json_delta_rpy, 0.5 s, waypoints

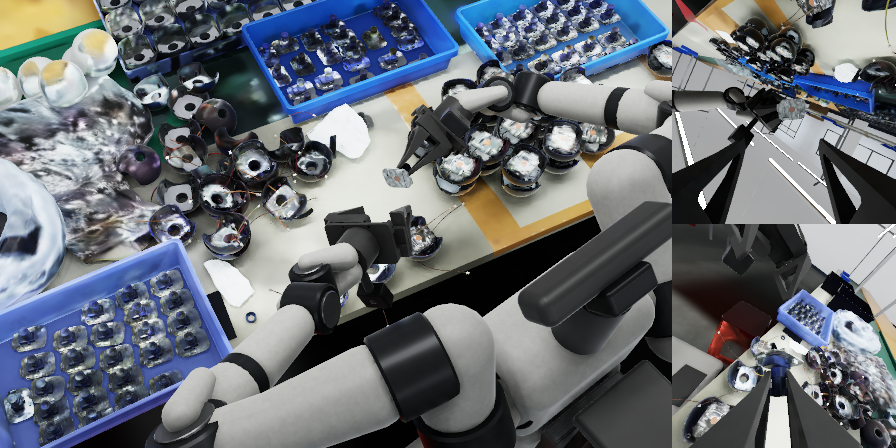R 399 -131 227, -13 93 -34, 86 28 43, 15. L 334 -33 268, 42 -82 -38, 71 56 -42, 75. Camera -141 409 1282, 42 -31 -85, -59 -80 0

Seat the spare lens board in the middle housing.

{"right": {"position": {"x": -26.8, "y": 17.6, "z": 6.5}, "rotation": {"roll": 10.1, "pitch": 2.7, "yaw": 2.4}, "grip": 0.00}, "left": {"position": {"x": 0.6, "y": -8.5, "z": 0.1}, "rotation": {"roll": -1.5, "pitch": -1.3, "yaw": -1.5}, "grip": 0.85}}
